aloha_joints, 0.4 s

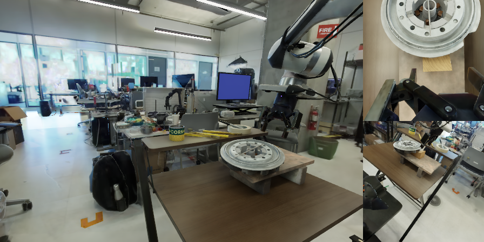R joints 14 53 -34 -81 51 114 48, 704 -66 175, 1 34 -94, 100 7 4, 86. Camera 243 530 358, 89 -40 -20, -40 -91 2
[0.237, 0.916, -0.595, -1.416, 0.887, 1.990, 0.845, 0.96]

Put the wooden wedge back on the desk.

[0.223, 0.946, -0.572, -1.396, 0.888, 1.995, 0.835, 0.96]
